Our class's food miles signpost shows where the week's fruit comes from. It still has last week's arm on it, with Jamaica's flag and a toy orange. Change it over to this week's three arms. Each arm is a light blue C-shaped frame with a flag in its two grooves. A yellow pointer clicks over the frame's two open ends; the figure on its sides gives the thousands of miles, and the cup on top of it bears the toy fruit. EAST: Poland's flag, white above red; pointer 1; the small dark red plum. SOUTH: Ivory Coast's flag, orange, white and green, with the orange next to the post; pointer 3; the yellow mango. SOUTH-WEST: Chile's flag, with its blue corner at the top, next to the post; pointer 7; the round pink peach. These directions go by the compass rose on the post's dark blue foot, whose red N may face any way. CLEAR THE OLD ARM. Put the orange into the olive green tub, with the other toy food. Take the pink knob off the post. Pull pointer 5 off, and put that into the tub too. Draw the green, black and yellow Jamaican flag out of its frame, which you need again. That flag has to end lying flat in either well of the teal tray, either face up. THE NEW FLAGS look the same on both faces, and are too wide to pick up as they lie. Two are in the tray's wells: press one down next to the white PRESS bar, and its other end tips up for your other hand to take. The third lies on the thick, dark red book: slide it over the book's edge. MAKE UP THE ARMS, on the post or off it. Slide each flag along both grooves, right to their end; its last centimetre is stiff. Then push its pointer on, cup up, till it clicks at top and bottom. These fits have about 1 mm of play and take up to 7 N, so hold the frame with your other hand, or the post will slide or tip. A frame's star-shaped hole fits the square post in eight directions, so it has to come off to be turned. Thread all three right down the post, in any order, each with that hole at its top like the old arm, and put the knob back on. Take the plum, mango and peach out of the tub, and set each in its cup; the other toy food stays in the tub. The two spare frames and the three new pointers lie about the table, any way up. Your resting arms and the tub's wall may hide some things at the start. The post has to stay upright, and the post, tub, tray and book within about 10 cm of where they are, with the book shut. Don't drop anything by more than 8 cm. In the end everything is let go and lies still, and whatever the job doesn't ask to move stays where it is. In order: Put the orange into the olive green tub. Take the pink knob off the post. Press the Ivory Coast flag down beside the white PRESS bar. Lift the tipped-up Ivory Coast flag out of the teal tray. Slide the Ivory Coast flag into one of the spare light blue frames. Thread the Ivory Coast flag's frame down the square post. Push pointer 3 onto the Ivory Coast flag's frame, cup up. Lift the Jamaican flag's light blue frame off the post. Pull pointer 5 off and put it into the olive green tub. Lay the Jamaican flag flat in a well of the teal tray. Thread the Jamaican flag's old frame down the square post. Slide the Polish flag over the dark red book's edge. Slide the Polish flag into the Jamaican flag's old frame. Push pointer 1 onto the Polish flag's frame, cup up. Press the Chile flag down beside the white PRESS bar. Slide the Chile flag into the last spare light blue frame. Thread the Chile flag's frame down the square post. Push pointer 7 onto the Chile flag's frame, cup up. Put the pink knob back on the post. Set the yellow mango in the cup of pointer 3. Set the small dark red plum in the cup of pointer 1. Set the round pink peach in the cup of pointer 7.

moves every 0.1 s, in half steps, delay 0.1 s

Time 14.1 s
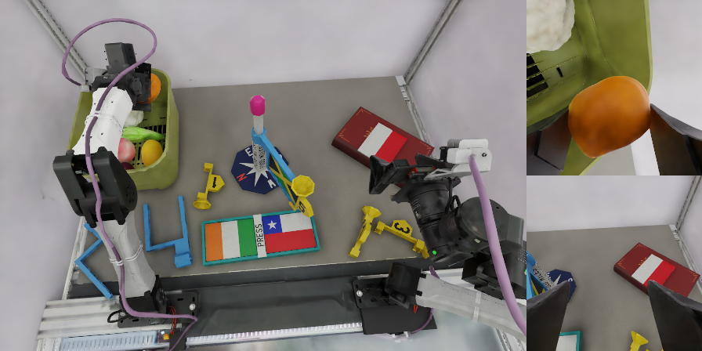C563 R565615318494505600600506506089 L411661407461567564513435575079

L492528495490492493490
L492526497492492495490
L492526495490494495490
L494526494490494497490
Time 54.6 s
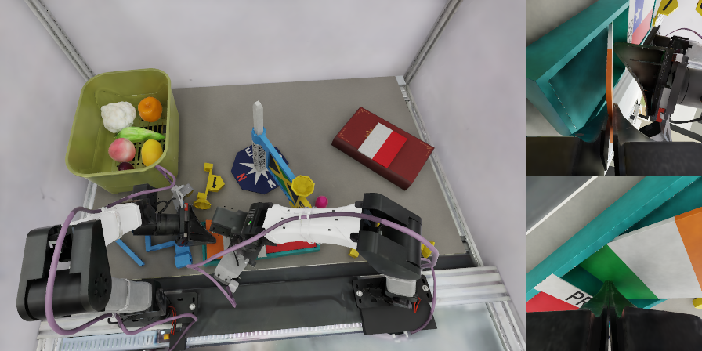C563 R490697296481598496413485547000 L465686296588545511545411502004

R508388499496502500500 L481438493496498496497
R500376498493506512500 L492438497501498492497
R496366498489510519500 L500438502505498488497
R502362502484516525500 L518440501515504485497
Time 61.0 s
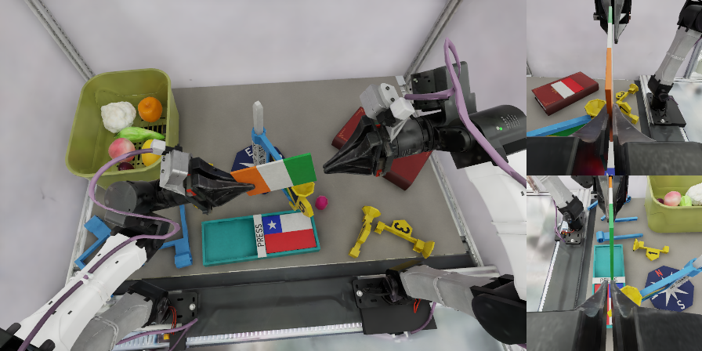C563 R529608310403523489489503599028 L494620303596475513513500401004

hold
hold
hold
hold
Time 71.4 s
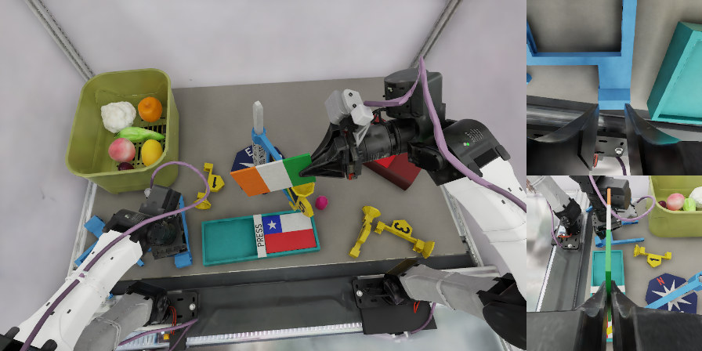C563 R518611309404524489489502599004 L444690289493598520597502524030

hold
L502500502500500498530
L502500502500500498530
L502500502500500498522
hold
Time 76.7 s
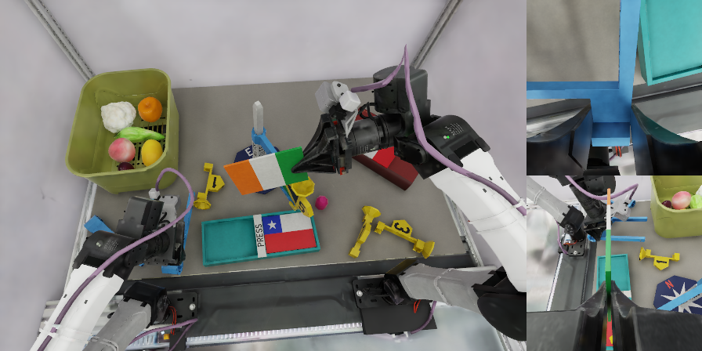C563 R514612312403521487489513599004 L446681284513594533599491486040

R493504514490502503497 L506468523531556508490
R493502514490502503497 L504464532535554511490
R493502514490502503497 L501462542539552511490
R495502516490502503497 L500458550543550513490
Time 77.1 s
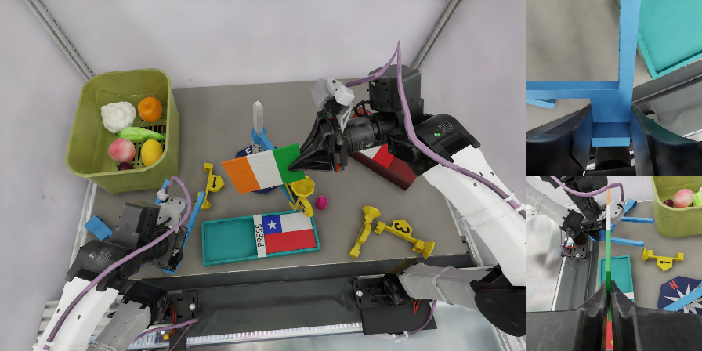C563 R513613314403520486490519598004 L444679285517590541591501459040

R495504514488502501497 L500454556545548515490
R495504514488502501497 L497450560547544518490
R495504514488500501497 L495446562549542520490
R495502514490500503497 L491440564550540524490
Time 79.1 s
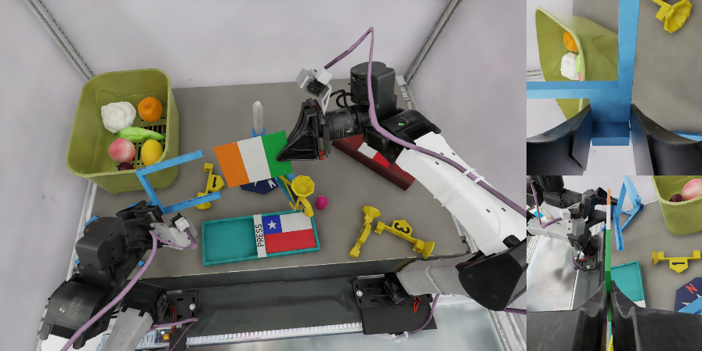C563 R508619323402514484491540591004 L434655304518552584525580445040

R499508512494502500497 L497432518530504506490
R499506512 L497430516532504506490
R499506510 L497428516532502504490
R499508510496502500497 L497430514530502504490
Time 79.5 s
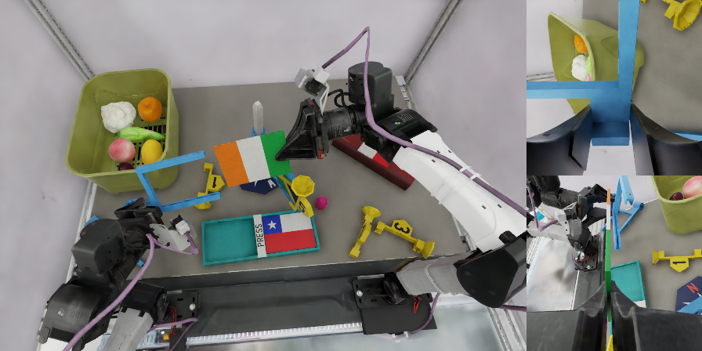C563 R508620324402514484491542590004 L433652304518548586518584449040

R499506508 L499436514526500502490
R499506508 L499442512524500500490
R502502506 L499444512522500498490
R502502504 L499446512520498496490
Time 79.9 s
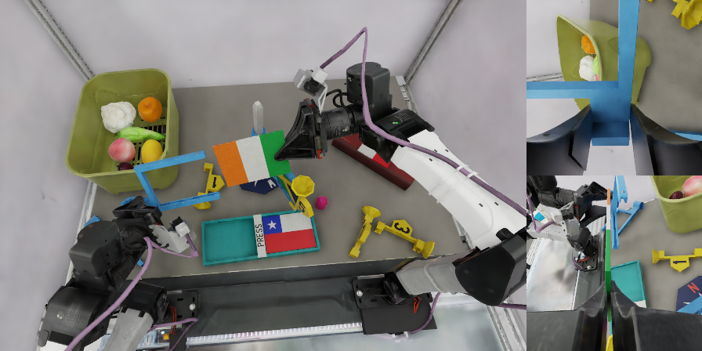C563 R507620325402514484491543590004 L433651305518546587516586451040

R502502504 L501448512520498496490
R502502504 L501448512520500496490
R502500504 L499450510518498495490
L500458506514500497490
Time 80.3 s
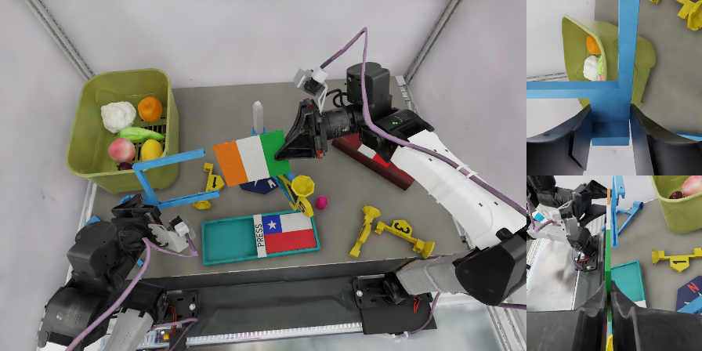C563 R507621325402514484492543590004 L433649305518543589517587454040

L502470504510500499490
L500488502
hold
L500506498
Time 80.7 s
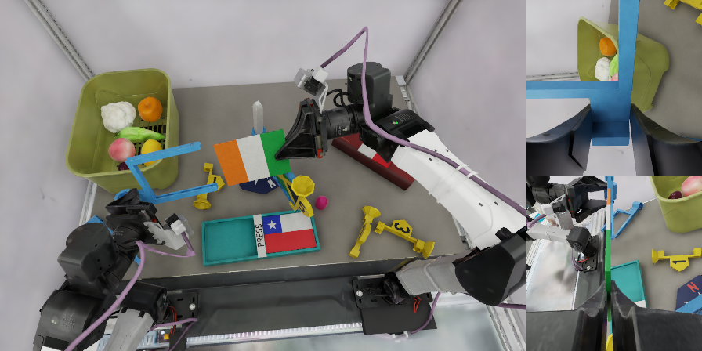C563 R508620325402514485492543590004 L433644306518537591518590460040

L500506498
L500506498
L500506498
L500506498
L500506498
L500506498
L500506498
L500506498
R492500499 L500506498
R484498499502498500497 L500506498
R484498499 L500506498
R482498501 L500506498
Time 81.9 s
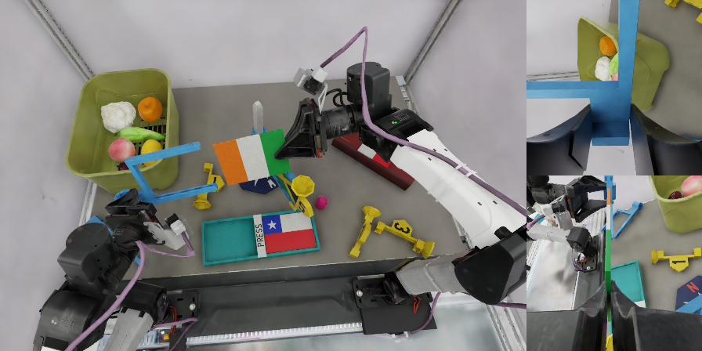C563 R507621326402514485492544590004 L433644306517537591518590460040

R478492496506500500497
R478488496506500500497
R476488498508502501497
R476488502508502501497
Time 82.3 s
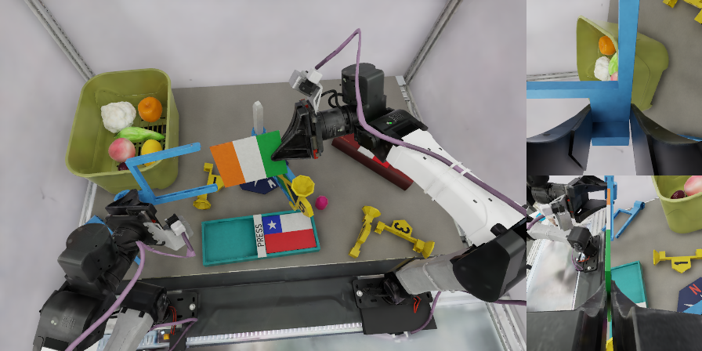C563 R505622325402514483491544589004 L433644306517538591518590460040

R476486502508502501497
R480486502508502501497
R486484505508504501497
R490484503508504503497
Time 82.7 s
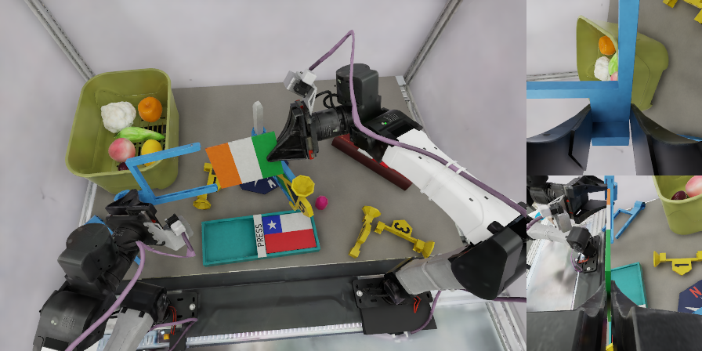C563 R503622325403514483490543590004 L433644306517538591518590460040

R490484503506504502497
R490486501506502502497
R492488501
R492490499
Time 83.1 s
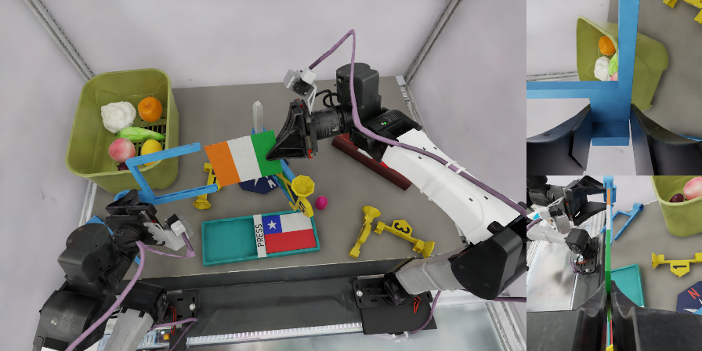C563 R503621325402514483491542590004 L433644306518538591518590459040

R496490502
R498492502
R500494502
hold
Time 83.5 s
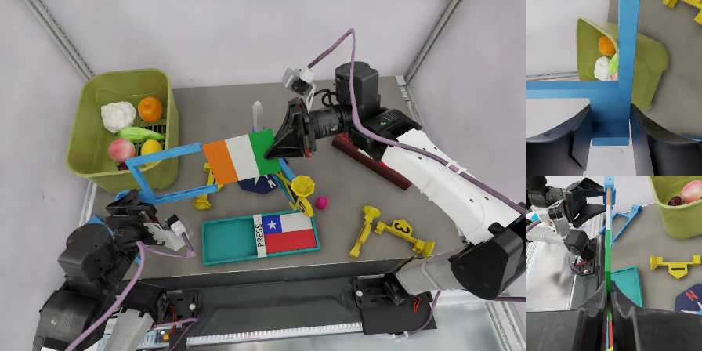C563 R502620325402514484491541591004 L433644306518538591518590459040

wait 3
R500502498
R500504498
R500506498498500500497
R500508498
R500510498
R500510496
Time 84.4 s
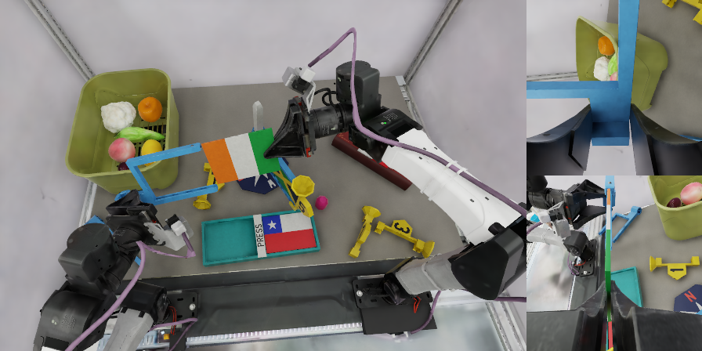C563 R502620326402513484491540591004 L433645306518538591518590459040

R502510496
R502512496
R502512496
R502512496
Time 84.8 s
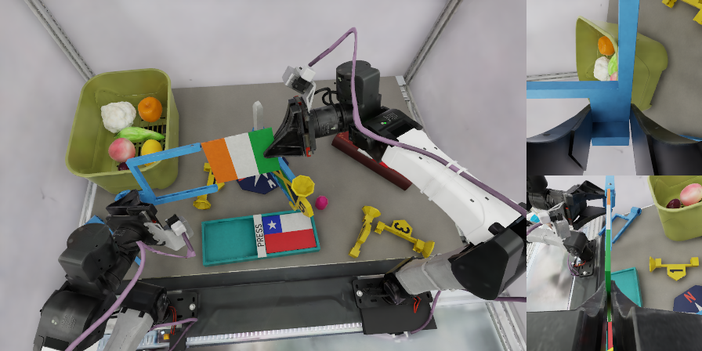C563 R502620326402513485491540591004 L433645306518538591518590459040

R502510496
R502504496
hold
hold
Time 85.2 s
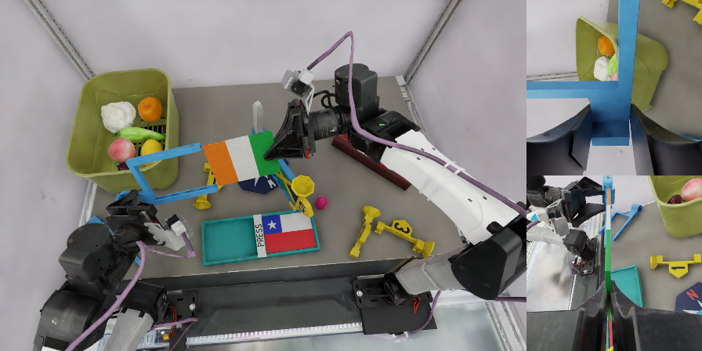C563 R502622325402514484491542590004 L433645306518538591518590459040

R500496498
R500496498
R500496498
R500496498
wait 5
R496500498
R492500497
R488502495
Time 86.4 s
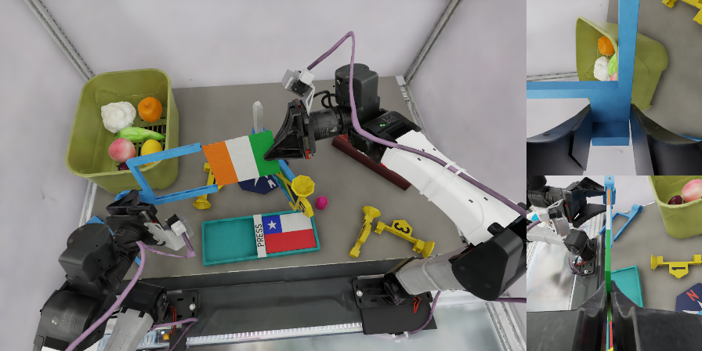C563 R502621325402514484491541591004 L433645306518538591518590459040

R486504497498502500497
R490504499
R492504499
R494504498 L504498500
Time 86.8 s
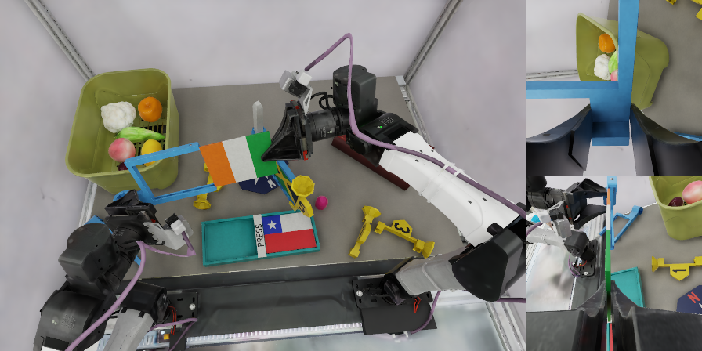C563 R501621325402513485491541591004 L432645306516538591518590460040

R496502498 L504500500
R496504498 L506500500
R496504498 L506498500
R496504498 L504500500
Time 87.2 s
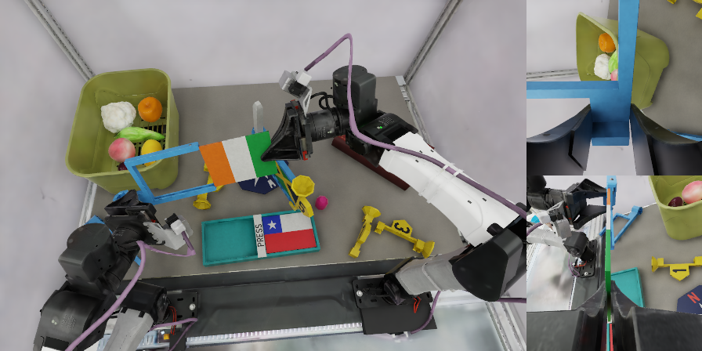C563 R500621325402513485492541591004 L432645306516538591518590460040

R496502498 L504500500
R498504498 L506498500
R498504498 L506498500
R498504498 L504498500
L504498502
L504498502
L504498502
L506498502
R504502500 L506498502
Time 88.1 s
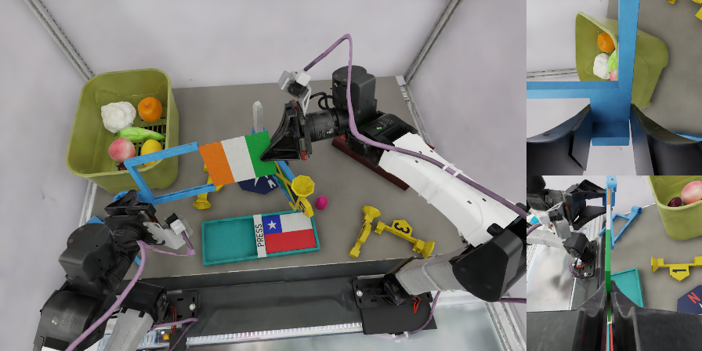C563 R500621325402513485492542591004 L432645306516538591518589459040

R510500501 L506498502
R514500501 L506498502
R518500501 L504498500
R524498504 L504498500
R526498504 L504498502
R522498504
R518500505
R516498507 L496496502
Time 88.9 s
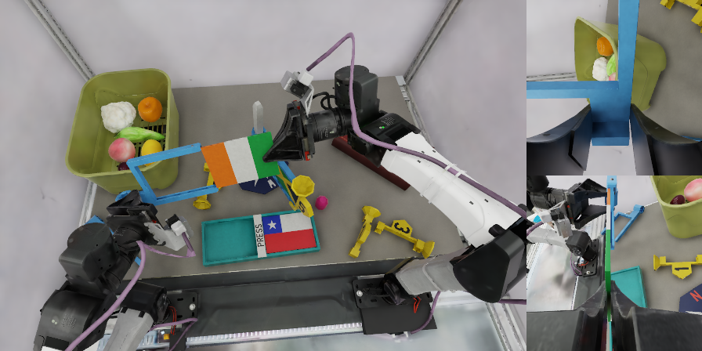C563 R502621324402513484491543590004 L433645306518538591518589459040

R516498507 L496496502
R514498507 L496496502
R512498505 L496496500
R508496505 L494496500
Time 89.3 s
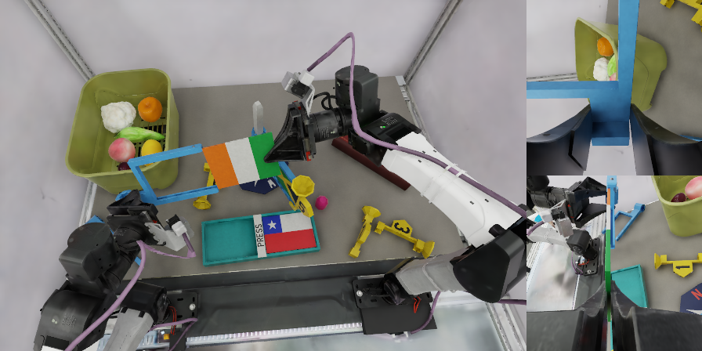C563 R502621324402514484491544590004 L433645306518539590516589458040

R506494504 L494496500502494496490
R504494504 L492496499502494496490
R502492504 L488500497500492498490
R502492504 L488504497498492500490
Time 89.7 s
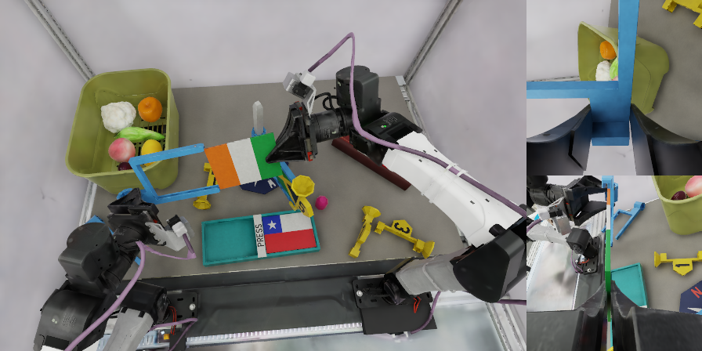C563 R503622324402514484491544590004 L434644307520537591516590460040

R500492502 L488504497498492500490
R500492502 L488504495498492500490
R500492500 L490504495498494500490
R500492500 L494504496
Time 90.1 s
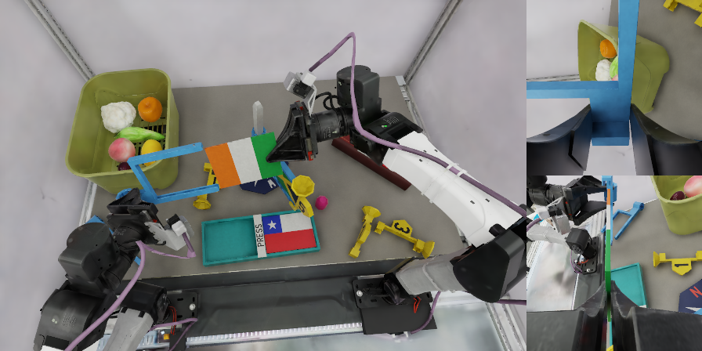C563 R503622324402514484492543590004 L433644307518537591517590460040

R500492500 L496504496
R500494500 L498504496
R498496502 L500504498
L500506498
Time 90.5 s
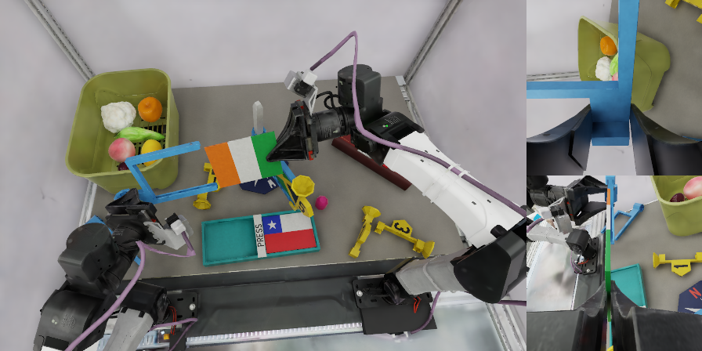C563 R503621324402514484491543590004 L433644306517537591518590460040

L502504498
L502504498
hold
hold
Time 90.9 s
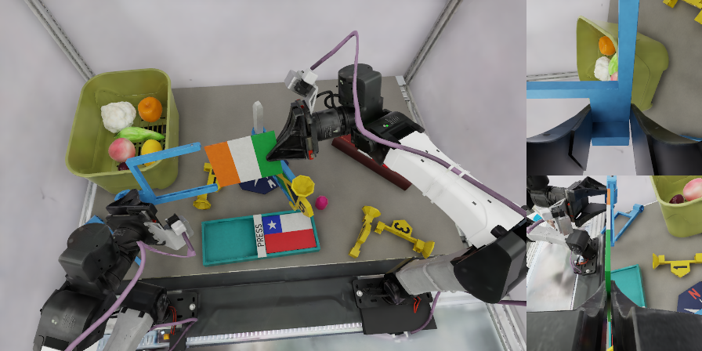C563 R503621324402513484491542590004 L433645306518538591518590459040

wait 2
R498504500
R494504502
R492506501
R490508501
R492508503
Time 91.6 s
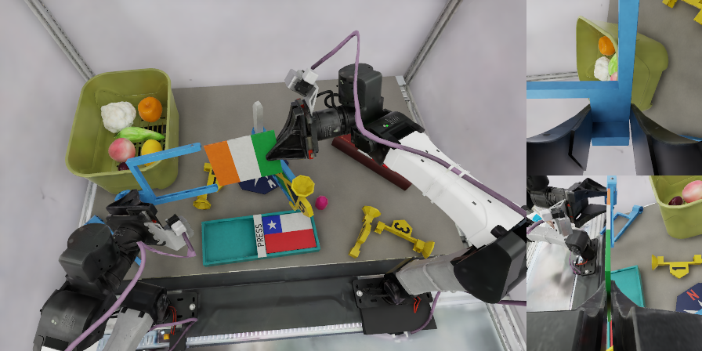C563 R503620325402513484491541591004 L433645306518538591518590459040

R494510504
R494510502494502496497
R494510502494502496497
R494512502494502496497
R494512502494502496497
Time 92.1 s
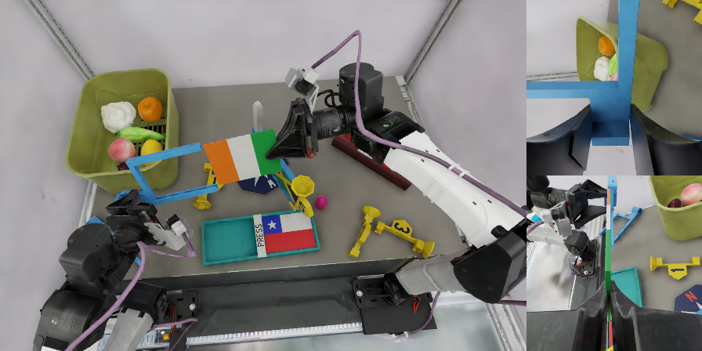C563 R503620325402512484491540591004 L433645306518538591518590459040

R494514502494502496497
R496512502494502496497
R498508502
R500504500
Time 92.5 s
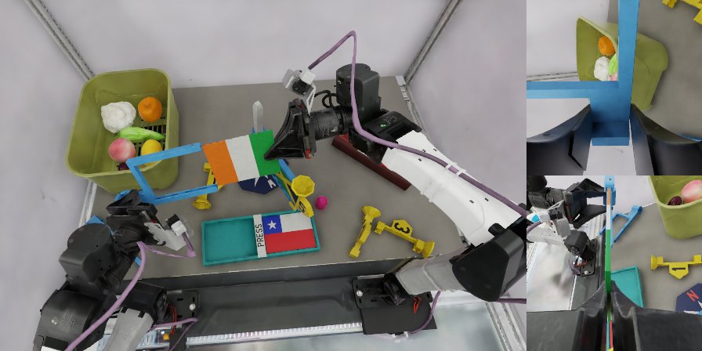C563 R502621325402513485492542590004 L433645306518538591518590459040

hold
hold
hold
hold
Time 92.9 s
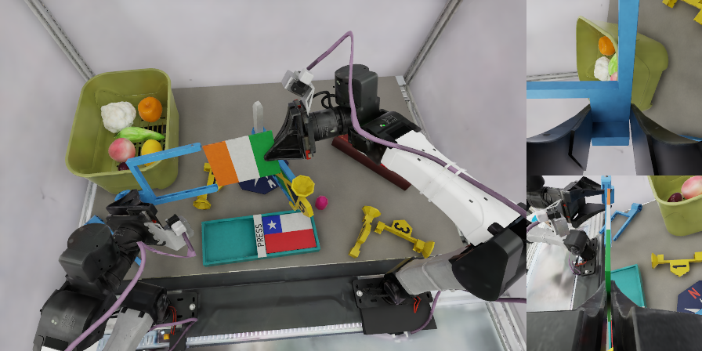C563 R502621325402514485492543590004 L433645306518538591518590459040

hold
hold
R500496498
R500496498502498502497
R500494498
R500496498
R500496498
R500496498
R500496498
R500496498
R500496498
R500496498
R500496498
R500496498
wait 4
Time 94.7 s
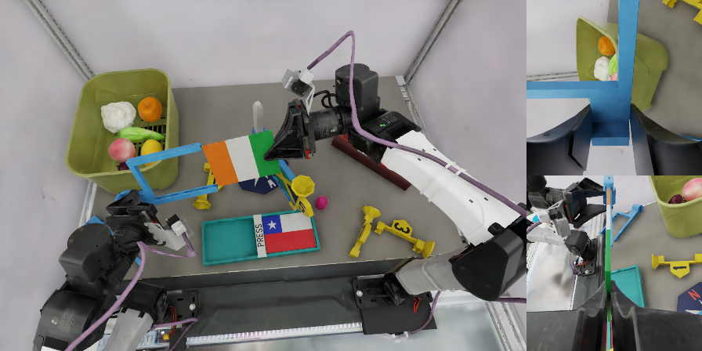C563 R502621325402514484492543590004 L433645306518538591518590459040

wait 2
R496502500
R492502499
R488502497
R486504499
R488506501
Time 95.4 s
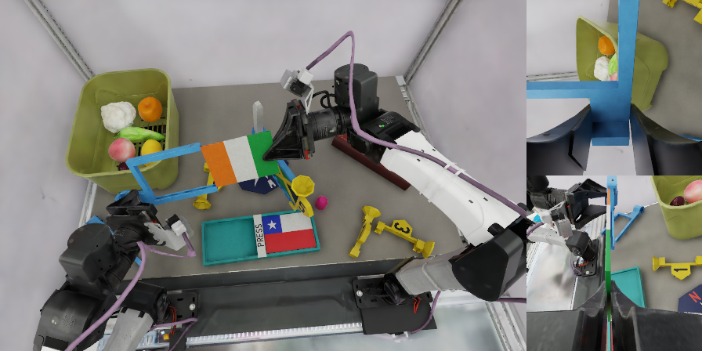C563 R501621324402513484491542590004 L433645306517538591518590460040

R490506501
R492506501
R492508501
R492508501
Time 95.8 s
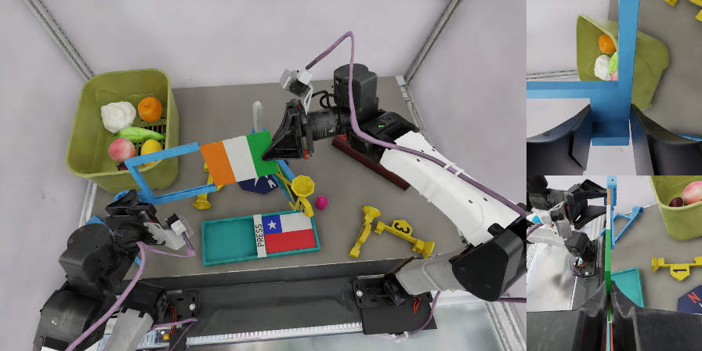C563 R501620325402513484491542591004 L432645306516538591518590460040

R492508501
R494508500
R496508500
R498508500
R498508500
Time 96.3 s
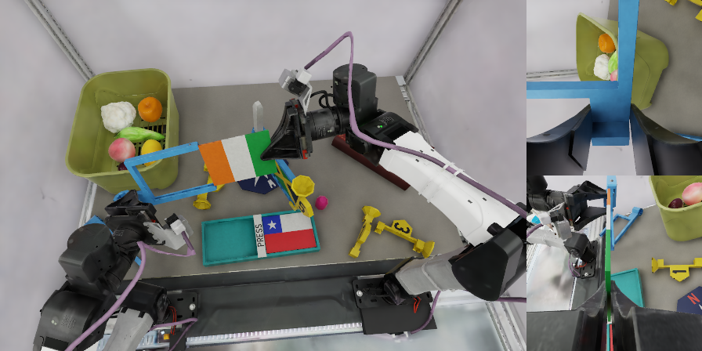C563 R500620325402513485491541591004 L432645306516538591519590460040

R498508500
R498508500
R500508500 L504498500
R500506498 L504498500
R500506498 L504498500
R500506498 L504498500
R500506498 L504498500
R500506498 L504498500
R500506498 L504498500
R500506498 L504498500
R500506498 L504498500
R500506498 L504498500
R500504498 L504498502
L506496502
L506496502
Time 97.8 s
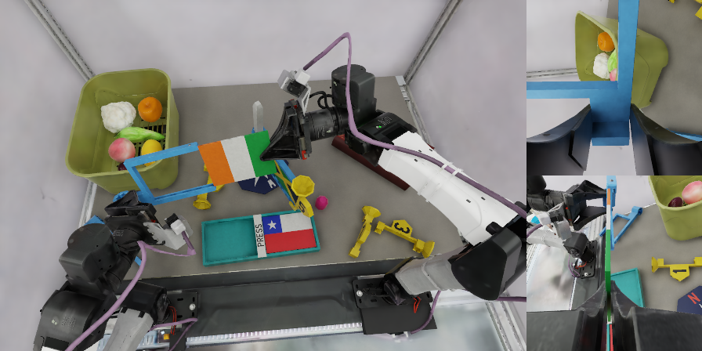C563 R500621325402513485492542590004 L432645306515538591518590459040

L506496502
L506496502
L506496502
R506500500 L506496502
R512500501 L506494502
R514498501 L506494500
R520498502 L504494500
R524496502 L504494500
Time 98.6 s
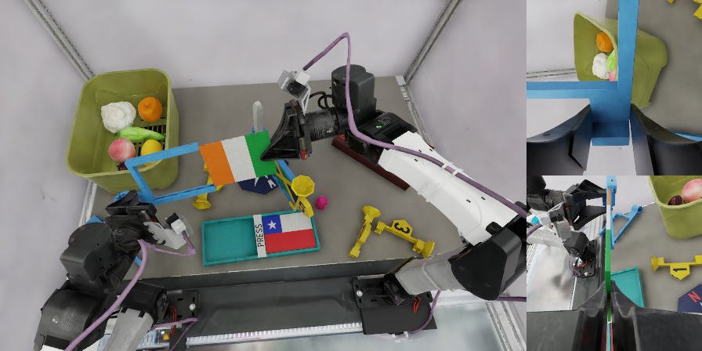C563 R500621325402514485492543590004 L432646306516539591518589458040

R524496502 L502492500
R520494503 L500492500
R518494505 L498492500
R516494505 L496492500
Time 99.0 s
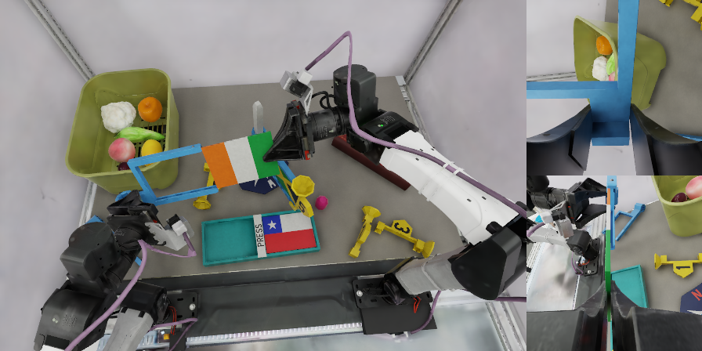C563 R502622325402514483491544589004 L433646306518539590517589458040

R514494505 L496492500
R514494505 L496492500
R514494505 L496492500
R514494505 L496494500
